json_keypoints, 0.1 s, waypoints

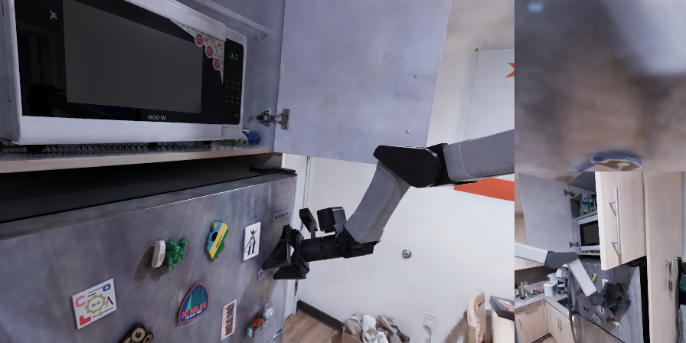R 560 -139 -309, 88 34 -35, 2 -74 -68, 74. Camera 179 420 69, 62 -77 -17, -77 -63 6
{"arm": {"points": [455.2, -179.0, -267.2, 559.7, -104.2, -277.0, 561.2, -173.3, -340.3]}}

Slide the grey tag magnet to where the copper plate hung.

{"arm": {"points": [467.8, -187.0, -252.6, 572.5, -112.8, -264.0, 571.0, -179.9, -329.4]}}
